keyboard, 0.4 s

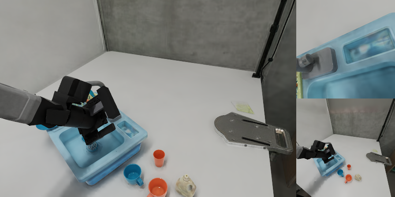R -195 431 442, 31 71 63, 43 48 -76, 72. Camera 565, -2 58 82, 100 4 0

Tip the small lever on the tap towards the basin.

> d6 r11 w12 i6 e9 j11 x1
